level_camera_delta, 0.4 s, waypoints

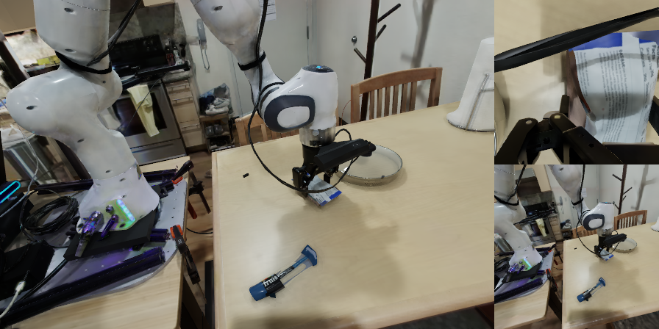R 130 475 558, -2 100 2, -90 -1 -43, 75. Camera 494, -9 54 84, 99 16 0

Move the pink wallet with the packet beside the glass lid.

R493513498497502499459
